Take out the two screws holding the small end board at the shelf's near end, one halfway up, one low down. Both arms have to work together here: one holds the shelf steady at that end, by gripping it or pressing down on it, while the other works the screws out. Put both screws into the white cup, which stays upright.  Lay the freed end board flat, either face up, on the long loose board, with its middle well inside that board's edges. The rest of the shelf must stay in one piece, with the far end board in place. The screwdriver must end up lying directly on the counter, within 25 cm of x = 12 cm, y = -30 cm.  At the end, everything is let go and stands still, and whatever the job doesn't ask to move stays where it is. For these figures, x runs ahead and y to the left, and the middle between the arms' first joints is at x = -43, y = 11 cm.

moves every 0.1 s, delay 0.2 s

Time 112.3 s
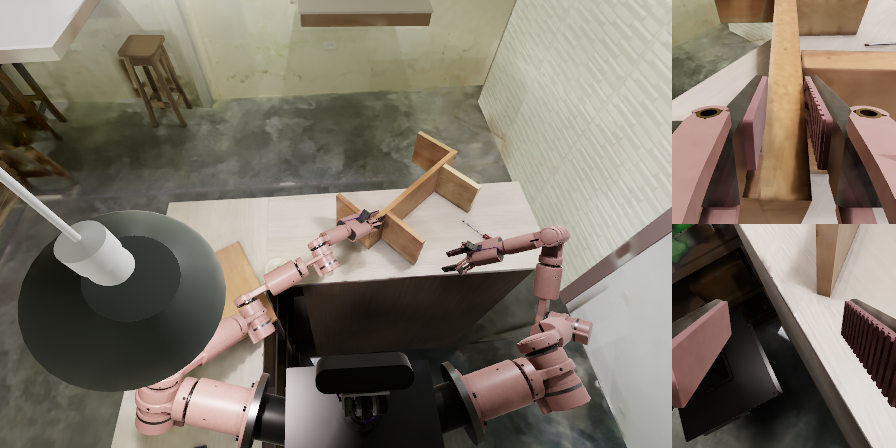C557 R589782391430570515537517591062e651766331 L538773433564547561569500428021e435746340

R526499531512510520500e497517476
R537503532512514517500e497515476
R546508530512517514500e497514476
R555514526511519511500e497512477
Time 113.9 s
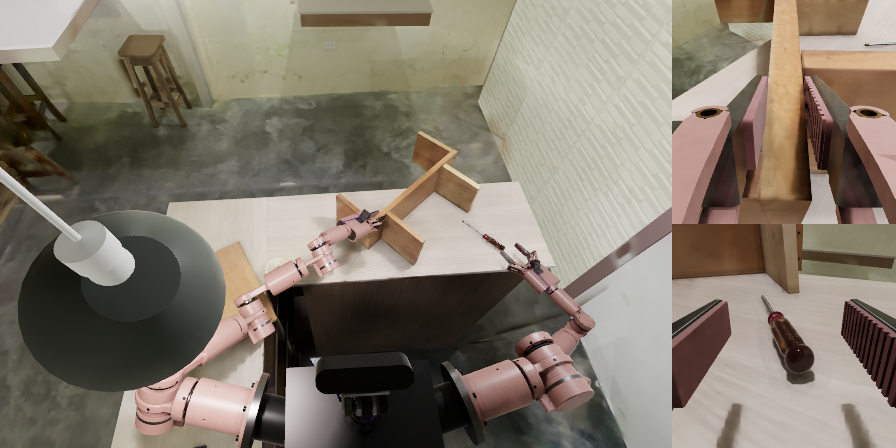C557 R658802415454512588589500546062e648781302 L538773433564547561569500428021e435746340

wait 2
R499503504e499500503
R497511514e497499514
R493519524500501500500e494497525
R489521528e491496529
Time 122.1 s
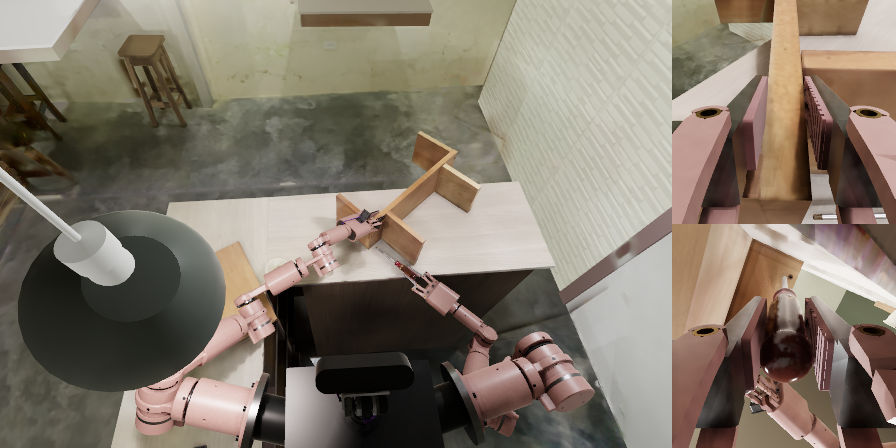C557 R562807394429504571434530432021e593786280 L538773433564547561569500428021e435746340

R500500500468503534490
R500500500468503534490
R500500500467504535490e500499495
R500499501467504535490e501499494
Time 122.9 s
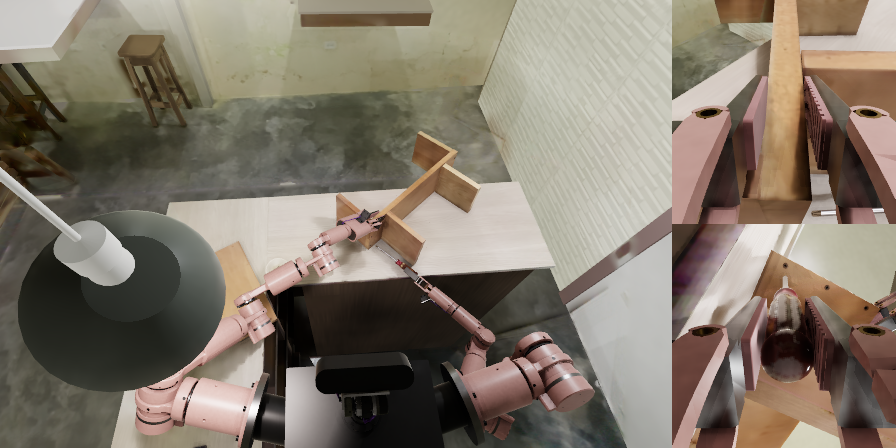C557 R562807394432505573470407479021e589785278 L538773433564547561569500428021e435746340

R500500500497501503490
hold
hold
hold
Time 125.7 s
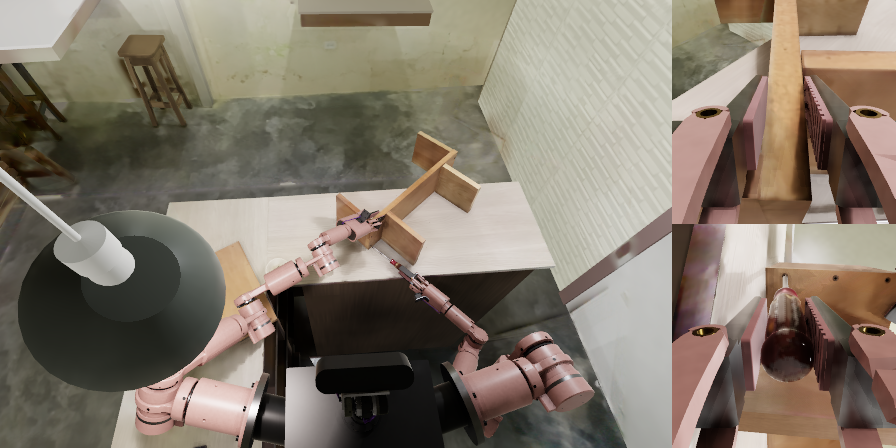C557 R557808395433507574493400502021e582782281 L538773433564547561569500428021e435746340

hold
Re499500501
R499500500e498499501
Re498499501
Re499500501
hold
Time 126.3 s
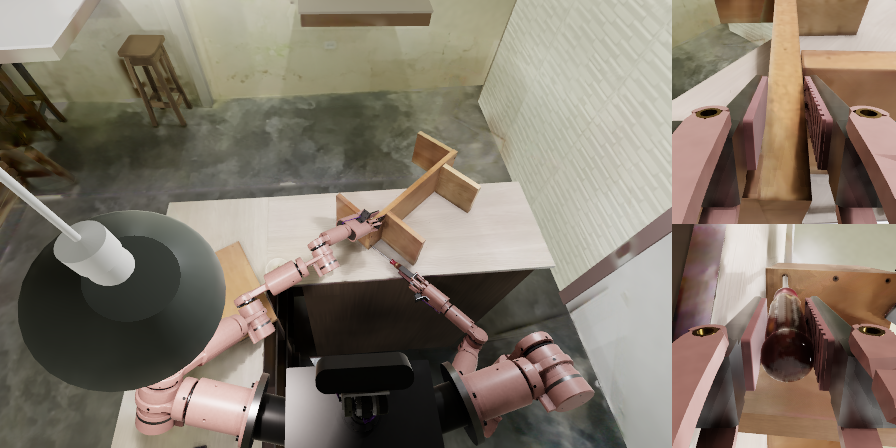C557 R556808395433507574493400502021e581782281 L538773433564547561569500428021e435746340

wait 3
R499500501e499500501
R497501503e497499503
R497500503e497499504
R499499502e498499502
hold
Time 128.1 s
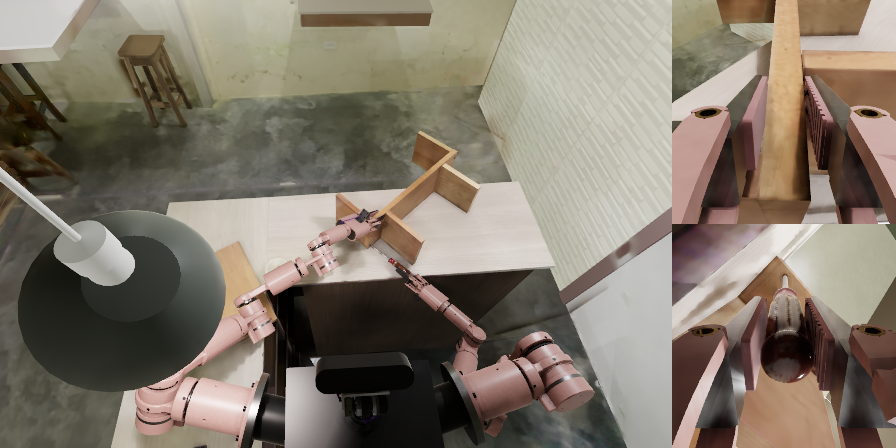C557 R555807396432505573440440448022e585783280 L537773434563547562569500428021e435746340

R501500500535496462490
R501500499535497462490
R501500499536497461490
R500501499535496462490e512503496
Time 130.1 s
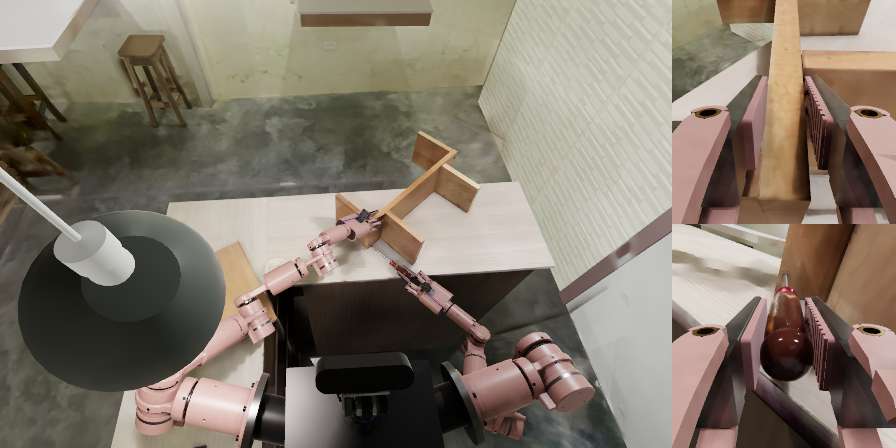C557 R557808395432509572567467567021e596786274 L537773434563547562569500428021e435746340

R500500500503499497490
hold
hold
hold
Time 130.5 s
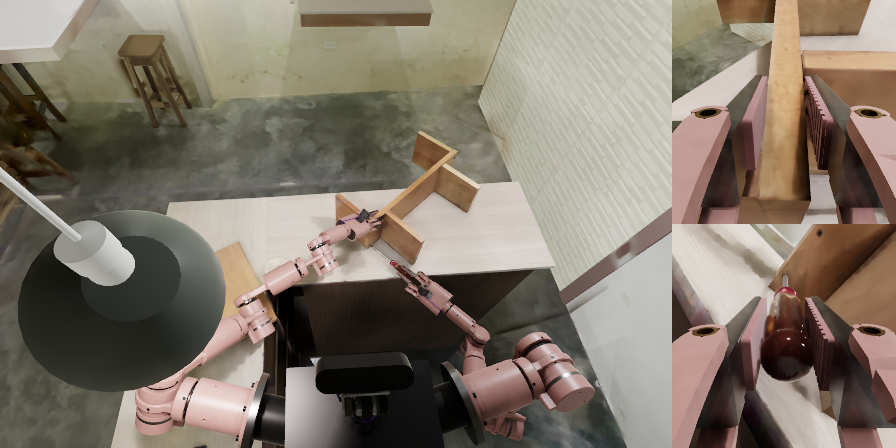C557 R557808395432508573553437557021e596786273 L537773434563547562569500428021e435746340

hold
R503500497e500499497
R508499491e503499492
R509499490e504499491
R504501495e502499495
hold
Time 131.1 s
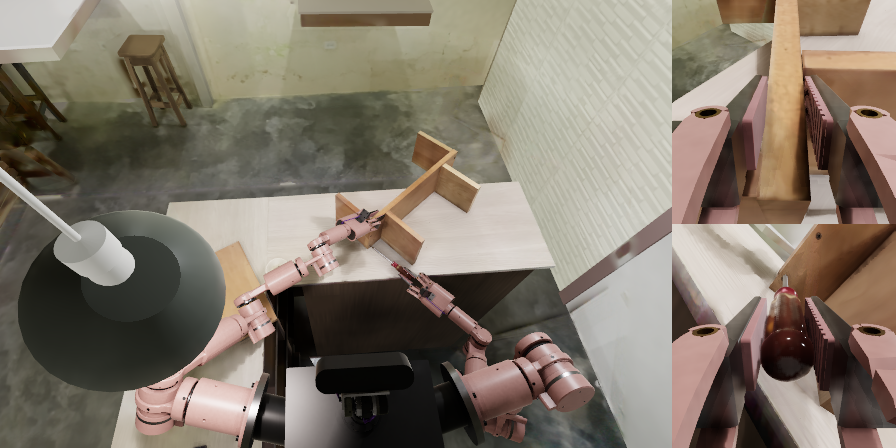C557 R558807393432508573553437557021e597785272 L537773434563547562569500428021e435746340

hold
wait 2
R501495501499501502490e498500500
R502485502497501506490e496500502
R503475503496500510490e495500504
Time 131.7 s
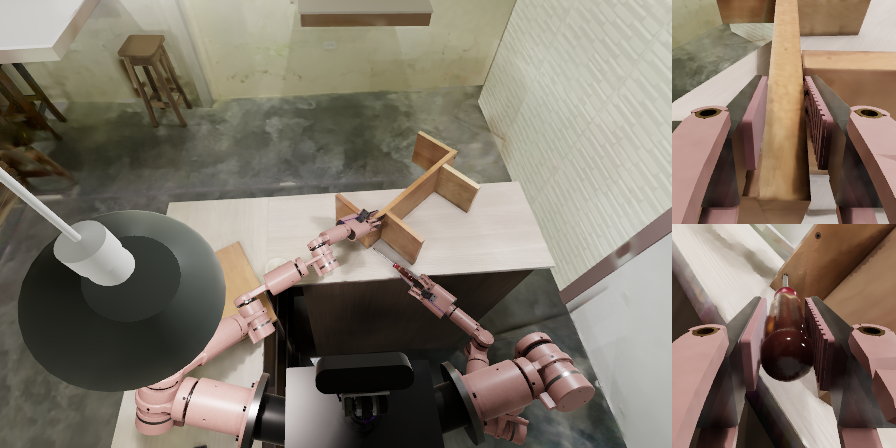C557 R559807392432508573553437557021e597785272 L537773434563547561569500428021e435746340

R504471503496500511490e494500506
R503474502496500510490e494500505
R502483501497499507490e496500504
R501493500e499500502
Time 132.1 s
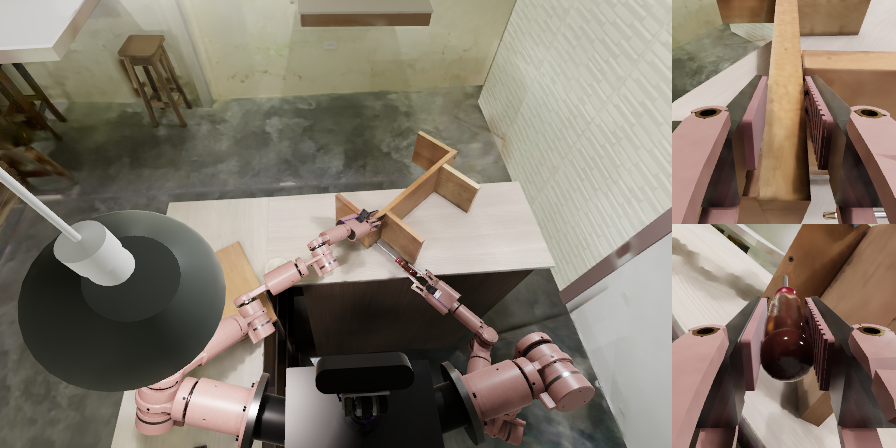C557 R561797393431503573562450560021e596785272 L537773434563547562569500428021e435746340

hold
hold
hold
hold
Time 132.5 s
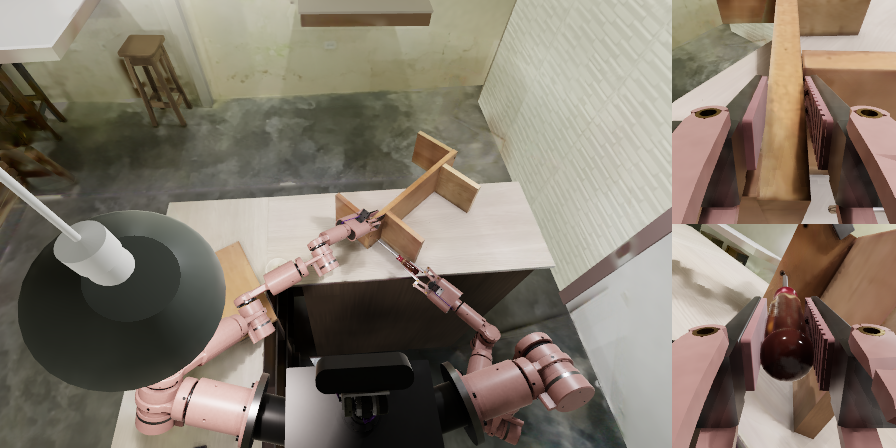C557 R561794393431501572563453562021e595785274 L537773434563547562569500428021e435746340

R500500500484500516490
R500500500469500533490
R500500500466500536490
R500500500465500536490
R500500501465500536490
R500500501466500536490
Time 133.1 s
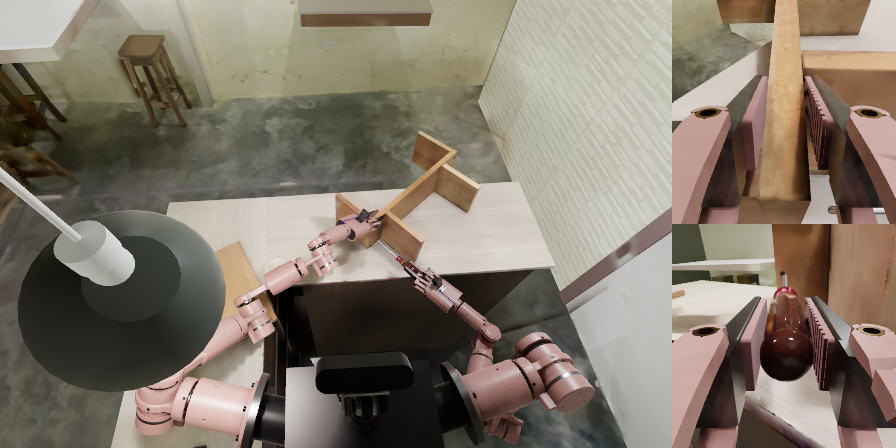C557 R561795393430502571570517569021e595785274 L537773434563547561569500428021e435746340

R500500500466500537490
R500499500466500537490
R500499500465500536490
R500500500465500536490
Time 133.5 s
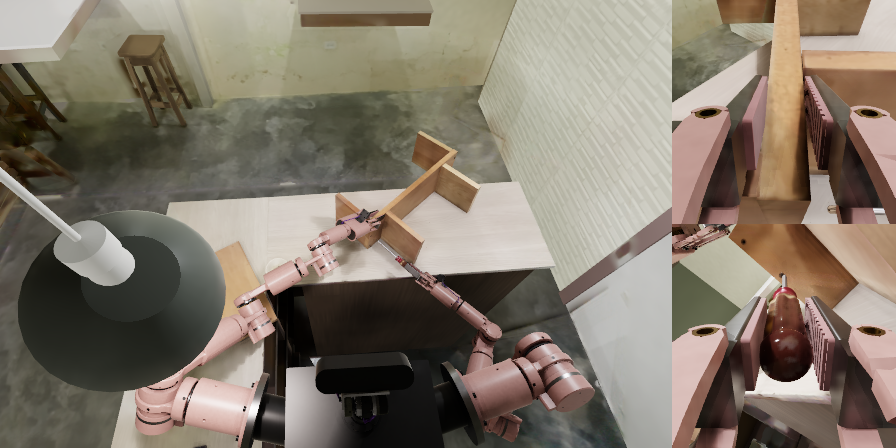C557 R561795393429501570541582540022e594786276 L537773434563547561569500428021e435746340

R500500500466501536490
R500500501466501537490e502500499
R500500500466500537490e504501499
R500500499466499537490
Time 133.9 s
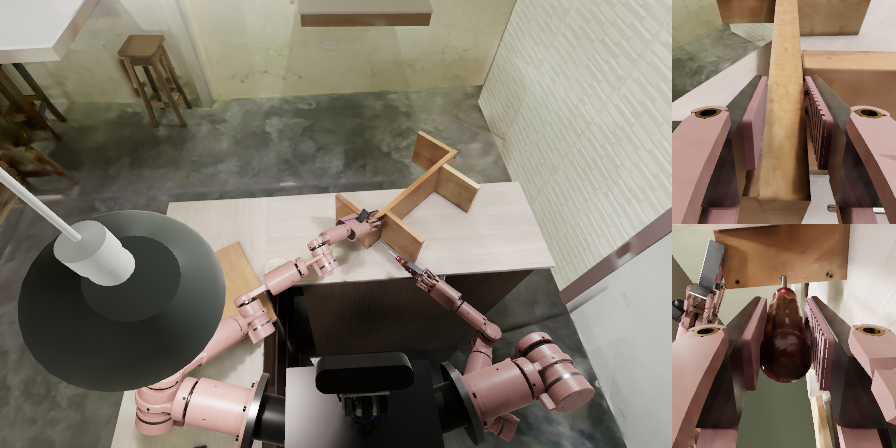C557 R561794393429500570487598488021e593785277 L537773434563547561569500428021e435746340

R500500500465500537490
R500500500465500536490
R500500500466500536490
R500500500466500536490
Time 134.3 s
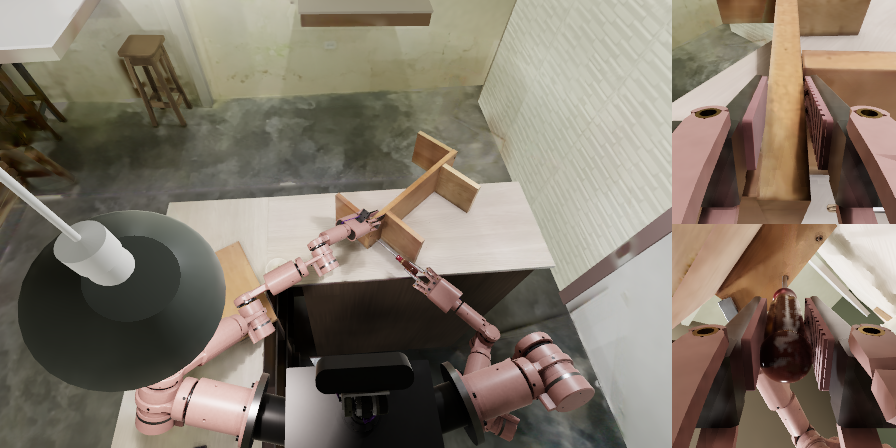C557 R561794393429498571441556442021e593785276 L537773434563547561569500428021e435746340

R500500500466500537490
R500500500466500537490
R500500501465500537490e503500495
R501500501465500536490e505500493
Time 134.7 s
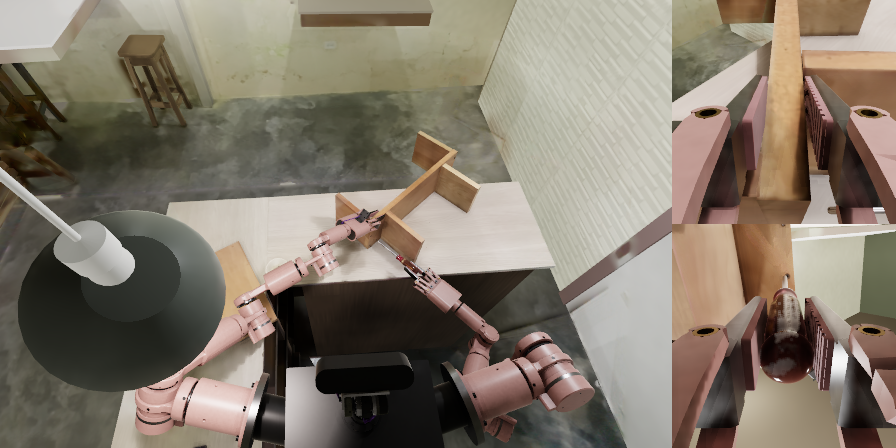C557 R561794393430498572430480431021e591785276 L537773434563547561569500428021e435746340

R500500499466500536490
R500500499466500536490
R500501500466500536490
R500500500466500536490
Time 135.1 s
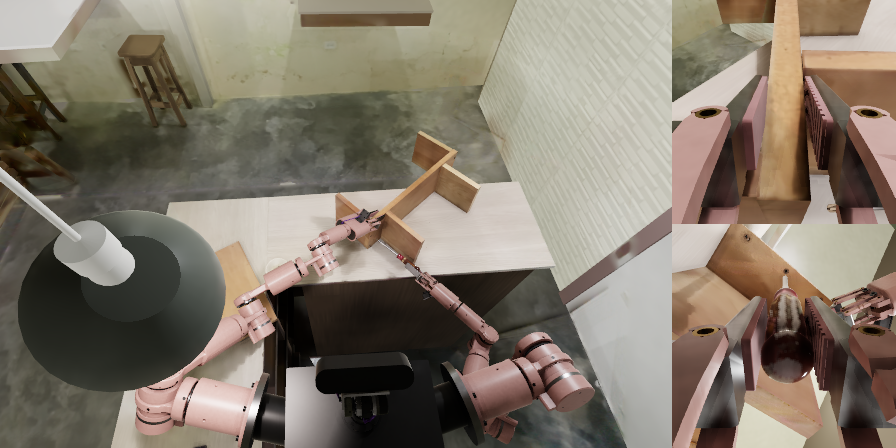C557 R561793393431498573461416462021e591785275 L537773434563547561569500428021e435746340

R500499500481500520490e504500497
R500500500497500504490e505501496
hold
hold
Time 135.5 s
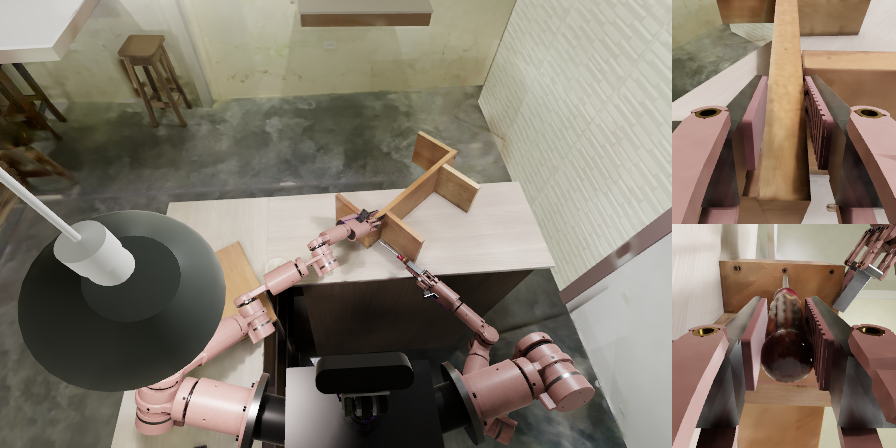C557 R561794393432500573498400497021e591784275 L537773434563547561569500428021e435746340

hold
hold
R497500503e496499502
R490499507e490498508
R489498508e489497508
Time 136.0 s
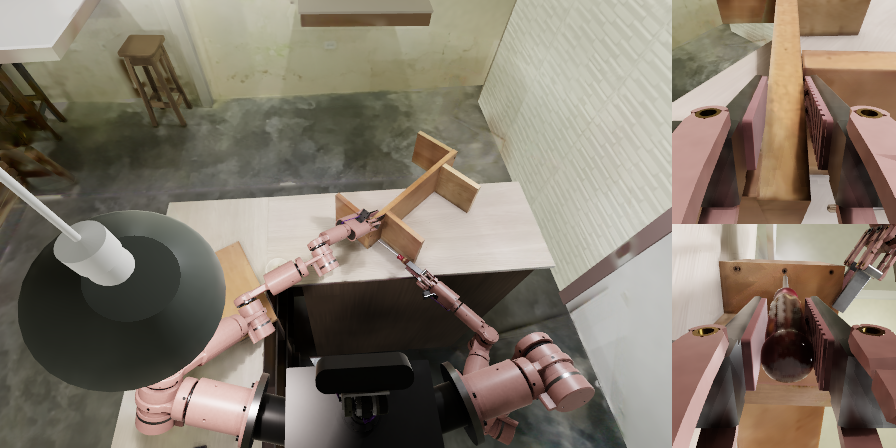C557 R561794393432499573498400497021e591784275 L537773434563547561569500428021e435746340

R495498504e494499505
hold
hold
hold
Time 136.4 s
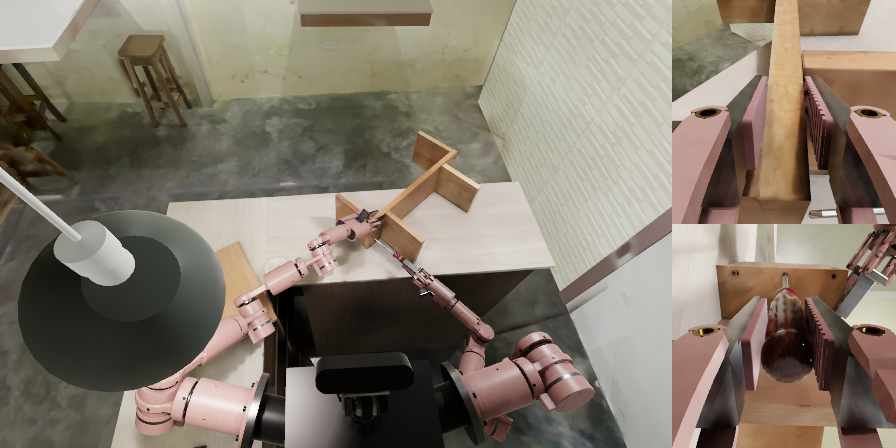C557 R558794395432500573498400497021e588784277 L537773434563547561569500428021e435746340

hold
R499500501e499500502
R498501503e497499504
R498502503e496499504
R499501502e498500502
hold
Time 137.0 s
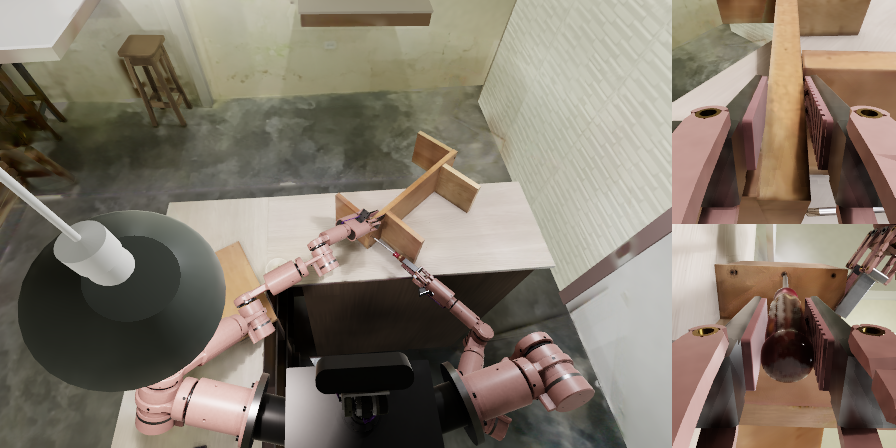C557 R558794396432499573498400497021e587784277 L537773434563547561569500428021e435746340

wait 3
R499500500e499500500
R499499500e497499501
R500499501e497499502
R500499501e498500501
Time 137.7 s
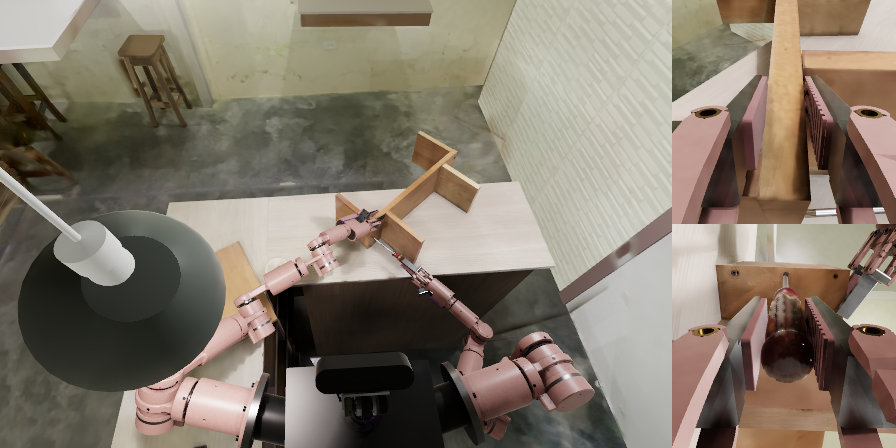C557 R557794396432499573498400497021e587784278 L537773434563547561569500428021e435746340

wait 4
Re499499500
R499500500e497499501
Re497499501
Re499499500
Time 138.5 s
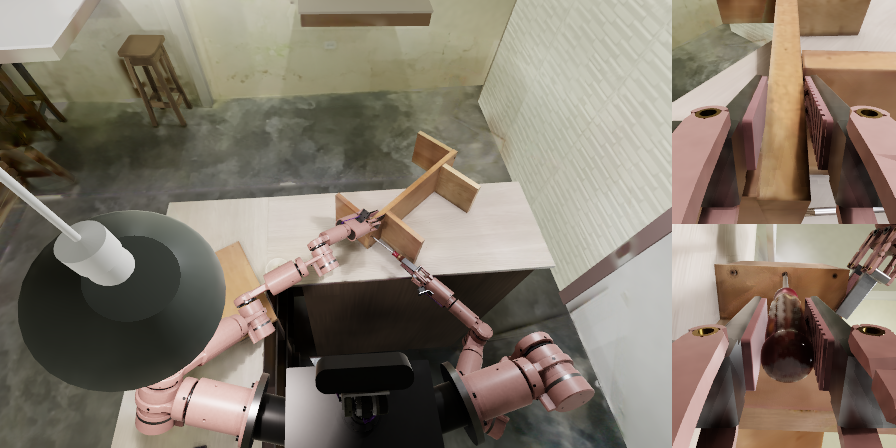C557 R557794396432499573498400497021e586783279 L537773434563547561569500428021e435746340

hold
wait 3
R499500501e498500501
R497501503e497499503
R497501503e496499504
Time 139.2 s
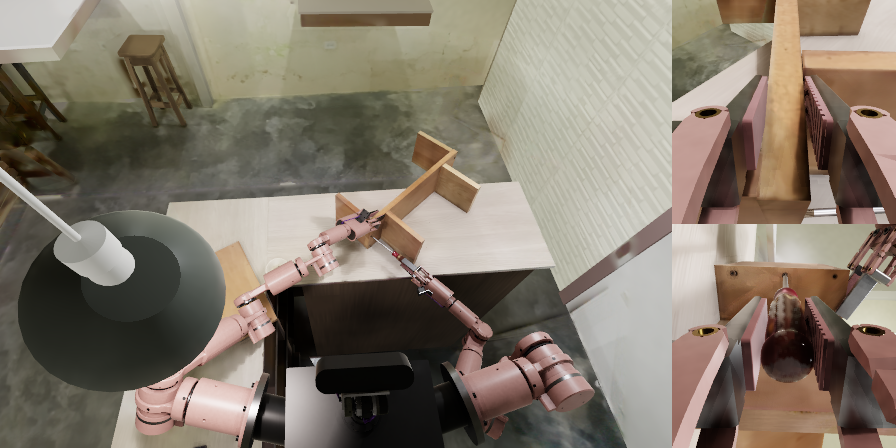C557 R557794396432499573498400497021e585783279 L537773434563547561569500428021e435746340

R499501502e497499502
R500500501
hold
hold
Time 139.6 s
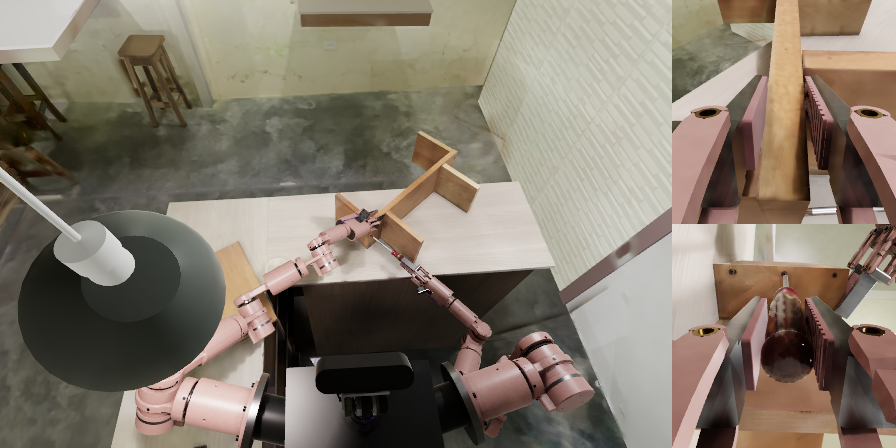C557 R557794397432499573498400497021e584783280 L537773434563547562570501428021e435746340

hold
R500502499e499499499
R501504496e498499498
R501504495e497499498
R501502498e498499499
hold
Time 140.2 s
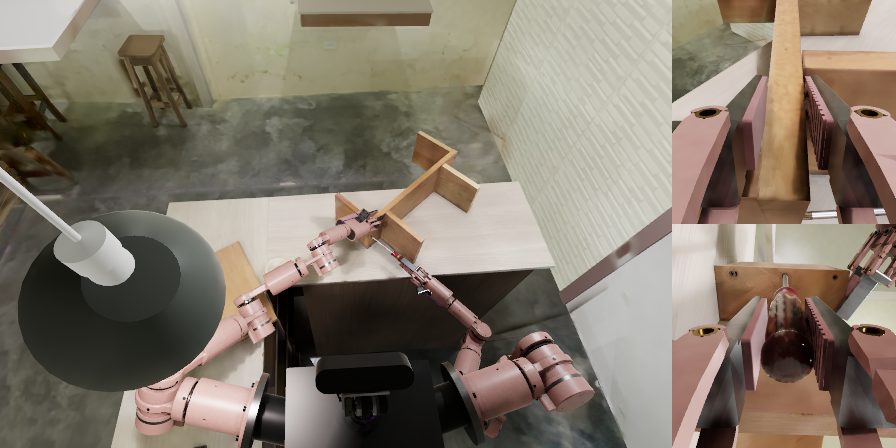C557 R556794396432499573498400497021e584783280 L537773434563547562570500428021e435746340

hold
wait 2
R500499501e499500501
R500496503e497499504
R500495503e497499504
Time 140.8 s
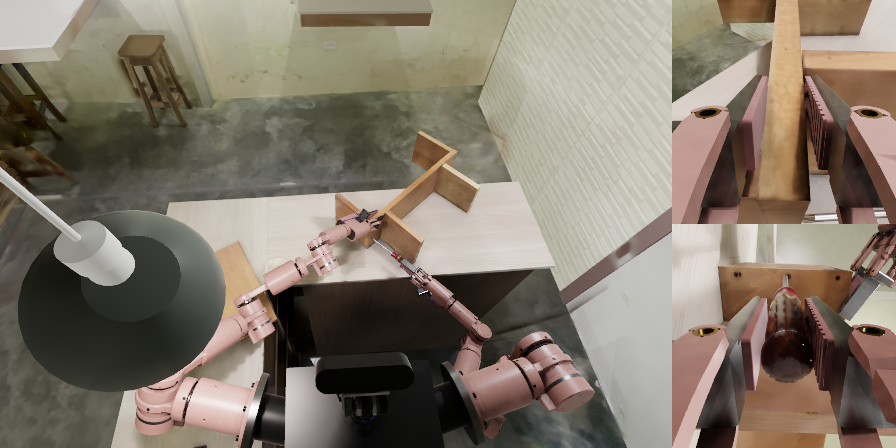C557 R557795396432499573498400497021e583783280 L537773434563547562570500428021e435746340

R500497502e499500502
hold
hold
hold
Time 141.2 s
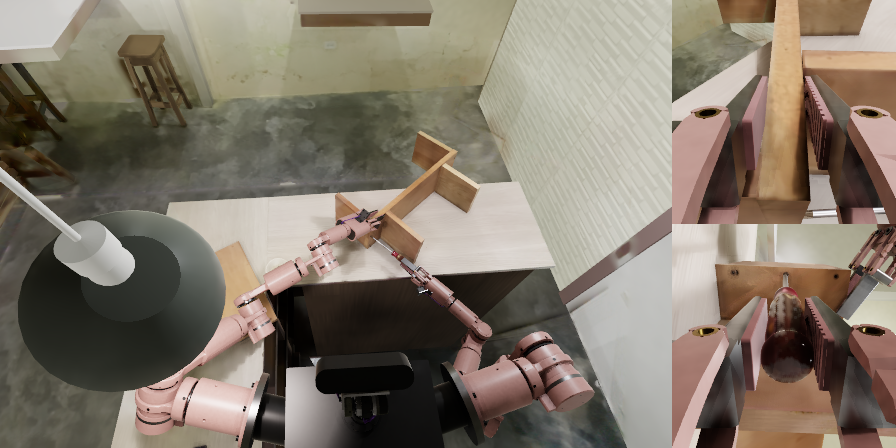C557 R557794397432500573497400497021e583782281 L537773434563547562570500428021e435746340

hold
Re499500500
R500500499e498499500
R501500498e498499500
Re499499500
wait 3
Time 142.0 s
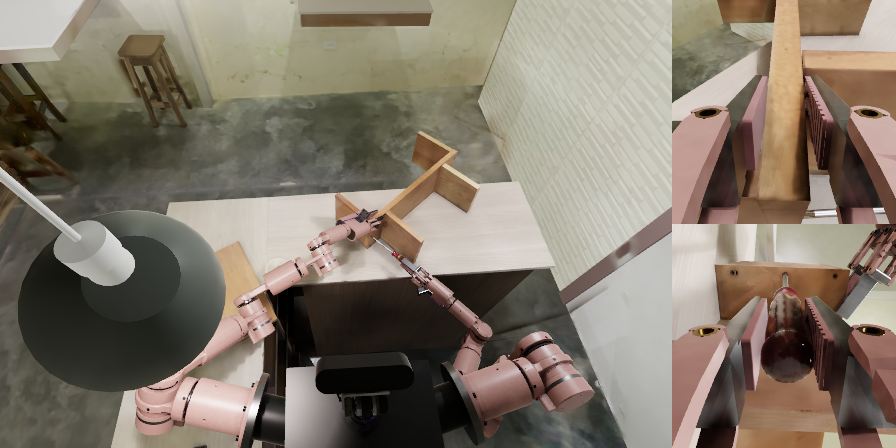C557 R557794396432499573498400497021e582782281 L537773434563547562570500428021e435746340

hold
R499500501e499499501
R497500503e496499503
R496500503e496498504
R498500501e498499502
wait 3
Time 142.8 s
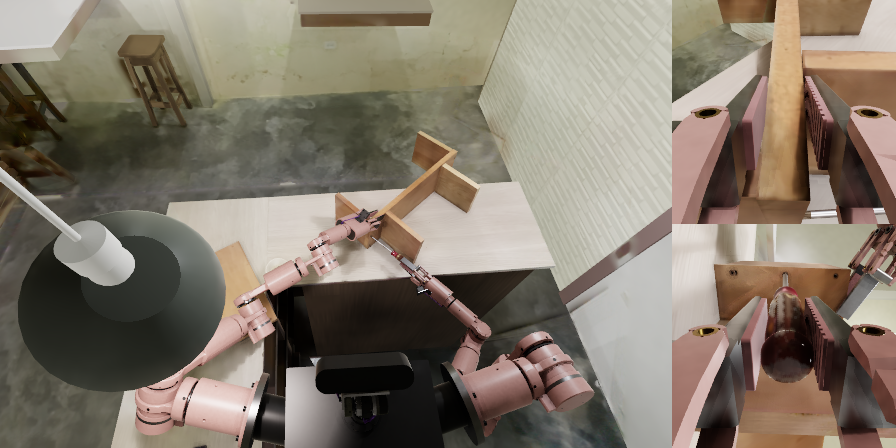C557 R556794397432499573498400497021e581782282 L537773434563547562570500428021e435746340

hold
R500500500516500483490
R500500500533500466490
R499500500536500462490
R500501500536500462490e518506492
R501500499537500462490e520507492
R500501498536500462490
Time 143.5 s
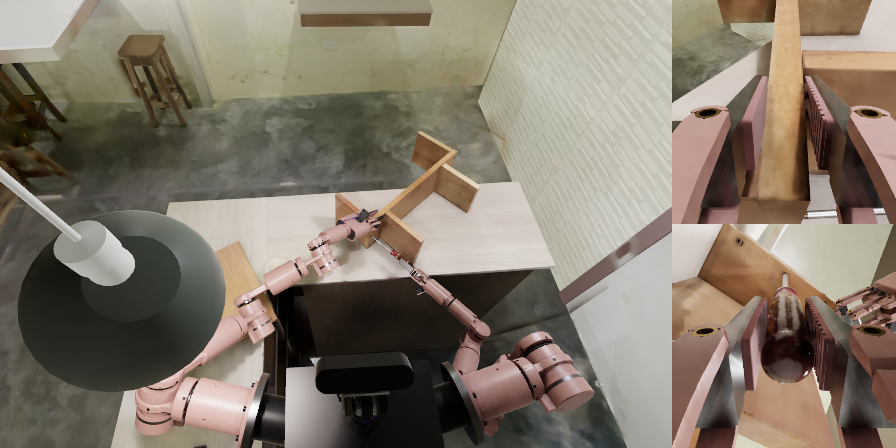C557 R556794397431497573454425453022e584783281 L537773434563547562570500428021e435746340

R500501499536500462490
R501500499536500462490
R501500499536500463490
R501501499536500462490
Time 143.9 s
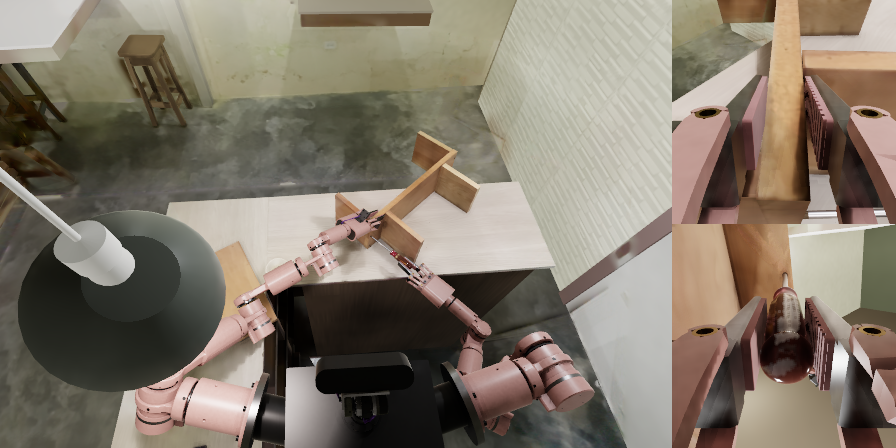C557 R556794397430496571429498429022e590785280 L537773434563547562570500428021e435746340

R501501499536500462490
R501500500537500462490
R501500500537501462490
R501500499536501462490
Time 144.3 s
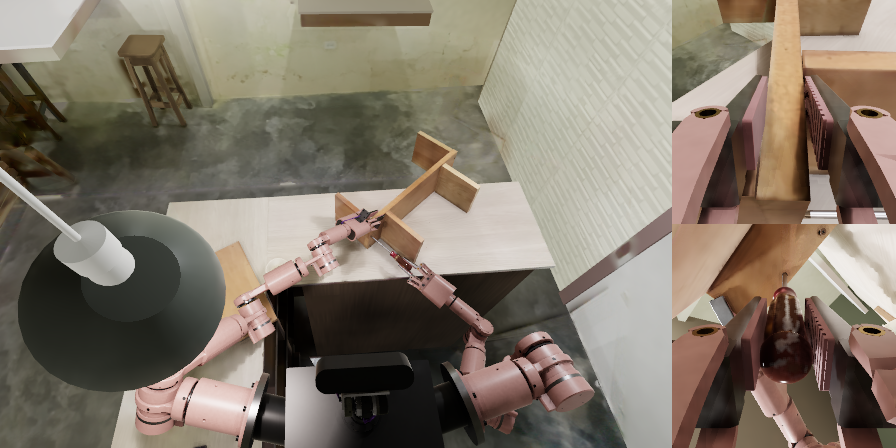C557 R556794396428497569451572451021e593786280 L537773434563547562570500428021e435746340

R501501499535500462490
R501501499536500462490
R501500499537500462490
R501500499536500462490
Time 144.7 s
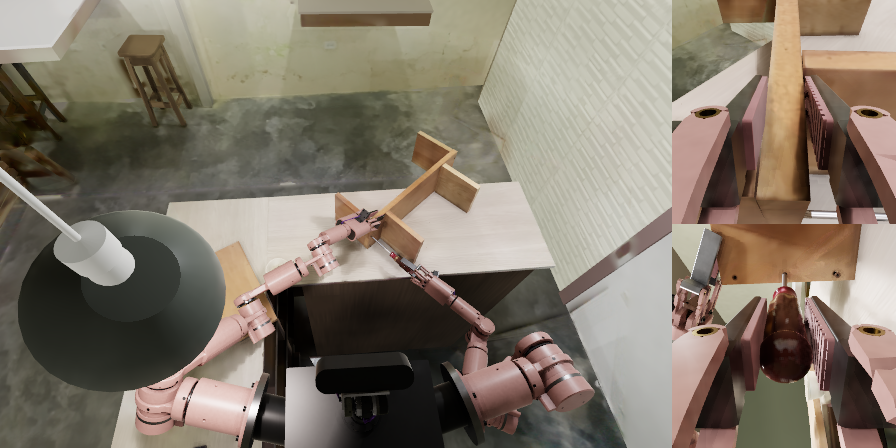C557 R556794396427500569504600505021e595786279 L537773434563547562570500428021e435746340

R501500499536500462490
R501500499536500462490
R501500499536500463490
R501501499536500463490
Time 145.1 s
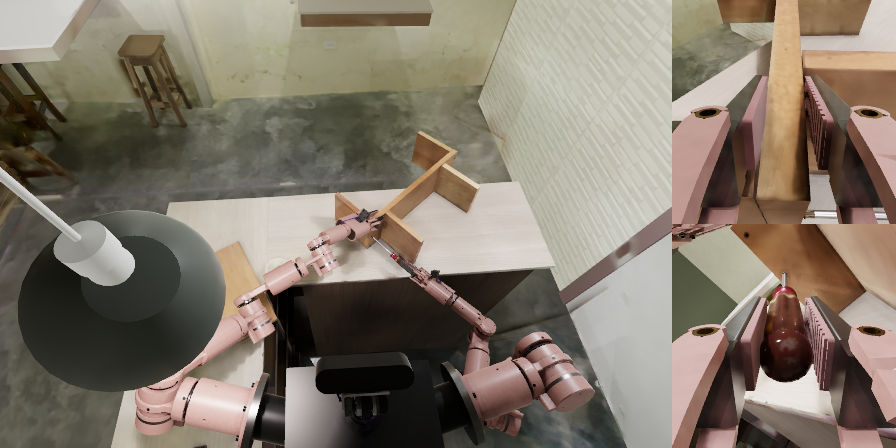C557 R556794396428502569555562555021e596786277 L537773434563547562570500428021e435746340

R501500500536501462490
R501500500537501462490
R500500499536500463490
R500500500535500463490
